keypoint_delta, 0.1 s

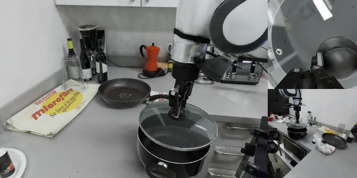R 148 295 438, 1 100 0, -61 0 -79, 47. Camera 502, 1 45 89, 100 -2 0

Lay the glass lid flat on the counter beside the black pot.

R498500501474501470523500533
